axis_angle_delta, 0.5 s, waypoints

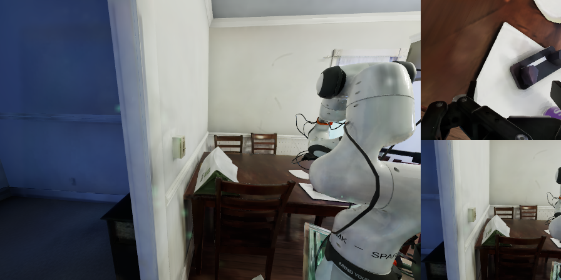R 623 53 143, 52 21 -83, 75 -59 31, 88. Camera -464 152 570, 80 55 -22, 57 -82 2

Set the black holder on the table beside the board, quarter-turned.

position: 2.8 1.5 -2.9; rotation: -0.86 0.21 0.47 19.9; gripper: 8.8
